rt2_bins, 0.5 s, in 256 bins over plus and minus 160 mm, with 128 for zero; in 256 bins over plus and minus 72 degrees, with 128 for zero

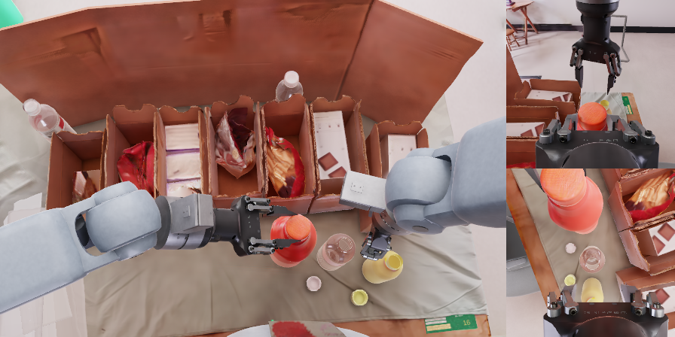R 277 -154 318, 0 1 -100, 97 -25 0, 65. L 272 -16 381, 10 -81 -57, -99 -10 -3, 42. Camera 119 50 1172, 31 1 -95, 2 -100 0

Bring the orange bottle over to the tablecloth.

0 128 128 128 128 128 128 94 128 128 77 129 129 127 255
